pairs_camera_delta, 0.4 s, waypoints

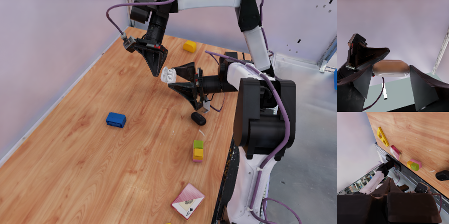R -46 -129 710, -28 96 5, 37 6 93, 0. L 18 -104 697, -96 5 26, -13 76 -64, 68. Camera 700, 0 -61 -79

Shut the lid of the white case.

R: position x=+18 y=-4 z=-10 rotation rx=-2.3 ry=-0.8 rz=+0.0 | L: position x=+0 y=+0 z=+0 grip=-17
